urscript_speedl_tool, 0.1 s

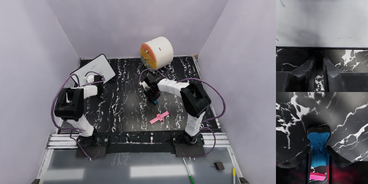R 109 823 409, -15 98 14, 70 0 71, 20. L -332 830 489, -49 71 50, 71 0 70, 13. Camera 851, 0 86 51, 100 0 0

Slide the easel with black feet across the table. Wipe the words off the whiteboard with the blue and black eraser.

speedl(in_tool([-0.002, 0.000, -0.055, -0.04, 0.18, 0.06]), a=5) # right
rq_move(229) # right
speedl(in_tool([-0.065, 0.053, -0.062, -0.07, 0.02, 0.05]), a=5) # left
rq_move(255) # left
